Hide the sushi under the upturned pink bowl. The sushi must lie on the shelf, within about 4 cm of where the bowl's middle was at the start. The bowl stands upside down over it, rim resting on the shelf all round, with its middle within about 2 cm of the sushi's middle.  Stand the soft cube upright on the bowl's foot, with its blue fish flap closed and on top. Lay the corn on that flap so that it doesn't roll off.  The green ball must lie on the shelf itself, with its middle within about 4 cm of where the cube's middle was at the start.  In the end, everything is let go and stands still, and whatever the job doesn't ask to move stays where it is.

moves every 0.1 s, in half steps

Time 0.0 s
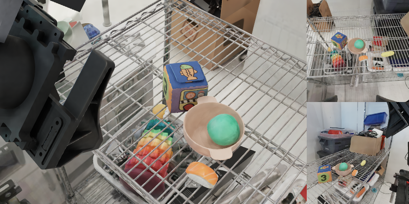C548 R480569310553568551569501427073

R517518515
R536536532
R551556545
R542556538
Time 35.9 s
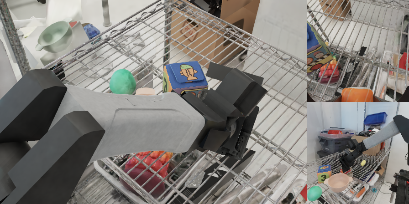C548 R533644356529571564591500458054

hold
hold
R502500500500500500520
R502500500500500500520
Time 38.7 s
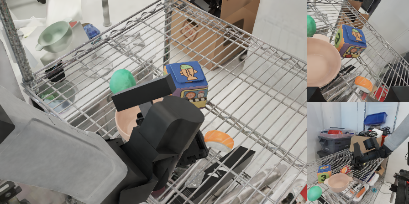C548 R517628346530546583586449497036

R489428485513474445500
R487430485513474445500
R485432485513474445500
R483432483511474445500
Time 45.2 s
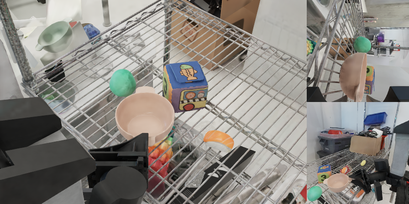C548 R496635350500523597500403523036

hold
hold
hold
R500496500502500498464
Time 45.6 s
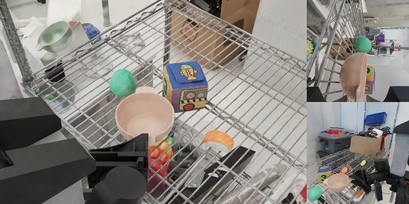C548 R496635350500523597501403523036

R500496500502500500464
R500498500502500500478
R498498500500500500494
R498498500500500500494
R498498500500500500494
R508456506508500492494
R515414511513500485494
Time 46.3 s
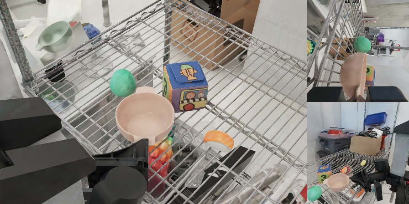C548 R496634350501522598500402522006

R523384515517504485494
R529360516519506487495
R532370508516510501500
R532390500511514513500
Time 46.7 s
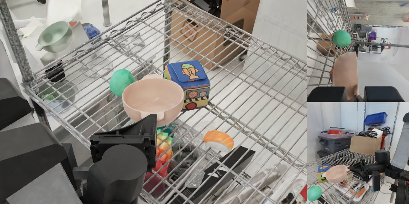C548 R500617352504514599496401514003

R532412496506518528500
R534424492504520538498
R537430488502522544498
R539430488502524546498
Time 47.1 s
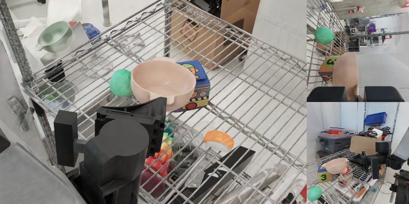C548 R504607352511513598514402512003

R532446490508522572498
R524462495513520595498
R512478495519520621498
R506486496522520641498
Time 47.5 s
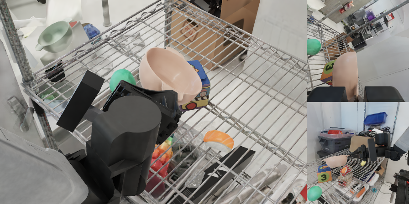C548 R508603351515514598550413505003

R500484496526520649498
R498476498528520653498
R492470500530518655498
R488472503533516656498
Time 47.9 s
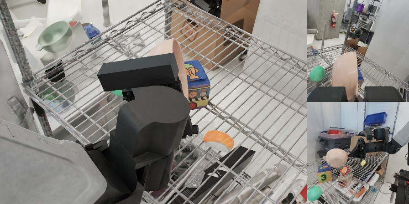C548 R510603350519515597596478485003

R484478503531516659498
R482490503531514663498
R480502503529514665498
R480506501527512667498
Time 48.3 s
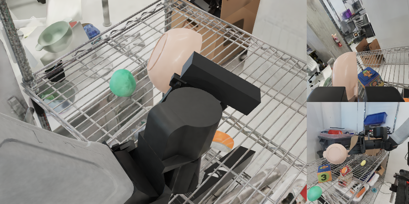C548 R510600351519513597587543477003

R482500501527512659498
R488490503528512649498
R498488500522512605498
R508490500513512563498
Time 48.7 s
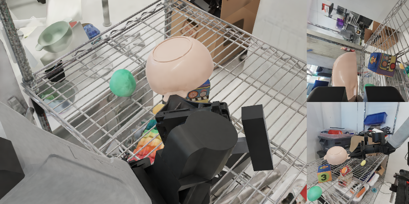C548 R508604350518517597528594478003

R528498496508518534498
R546508492503526520498
R565528486499536516498
R579540482495542516498
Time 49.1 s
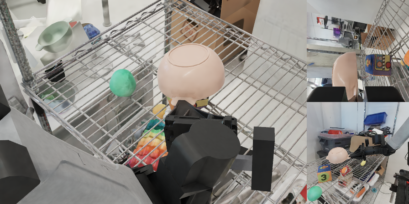C548 R513607349527521594511596476003

R585546481493546516498
R587544481493548516498
R577554482491544517498
R563564481491540519498
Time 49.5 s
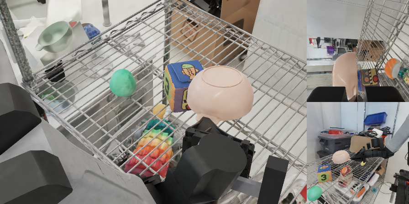C548 R522615347543527586499596471003

R541578482489530521498
R523588481489520521498
R509582483489512519498
R501574488491506515498
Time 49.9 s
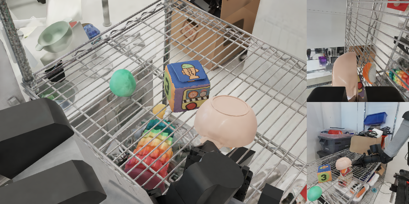C548 R525630344549539578484592465003

R504544492494504508498
R504532494498502506498
R504526494498502504498
R502530494498502504498
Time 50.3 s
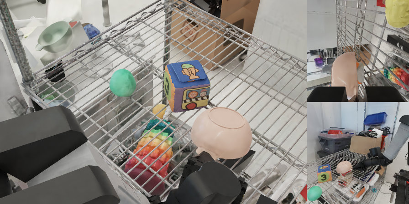C548 R524636343548542577480591463003

R502526494
R500530494496500504498
R498532492496500506498
R496536492494500508498
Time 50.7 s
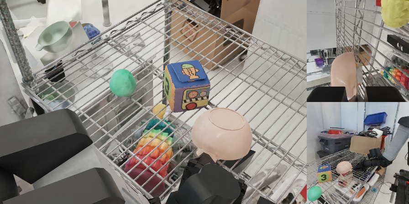C548 R524637343548542577480591463003

R493540490494500508498
R493540490494500508498
R491542488495500510497
R491542488495500510497
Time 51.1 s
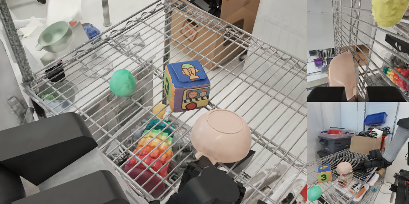C548 R524640343548543576479590462004

R491536490494500508497
R493532490494500508497
R493528490494500506496
R494528492494500506496
R493528490494500508496
R494528492494500508496
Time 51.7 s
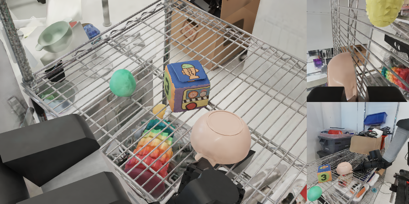C548 R524641343548544576478590462004

R494526492494500506496
R494522492496500506496
R494516492496500506496
R496512494
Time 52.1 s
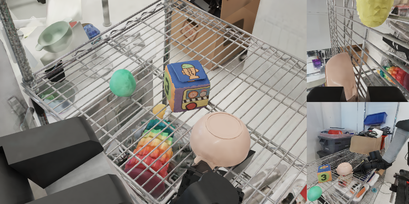C548 R524643342547545576477589462005

R496510496
R496506496
R496506498
R496504498
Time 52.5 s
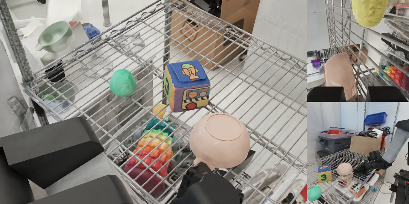C548 R524643342546546576475589461005

R496504498
R496504500
R498504500
R498502500
R498502500
R498502500
hold
R498502500500500500514
R498502500500500500511
R498502500500500500511
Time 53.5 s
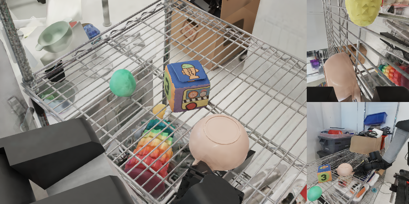C548 R523644342546547575474588460018

R502496502
R502494502
R502494502
R502496502
R491492484
R480488469
